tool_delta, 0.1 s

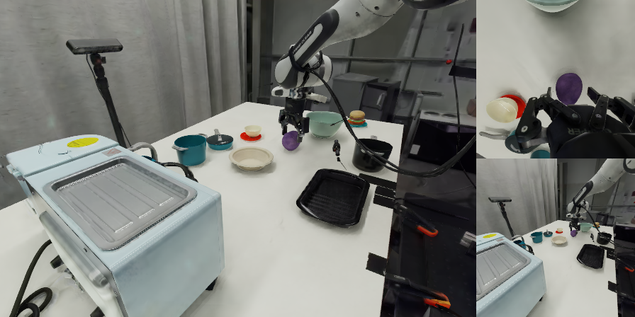R 207 383 893, 0 100 0, 48 0 -88, 88. Camera 427, -1 47 89, 100 2 0

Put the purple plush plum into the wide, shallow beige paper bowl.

R501502514500500500499
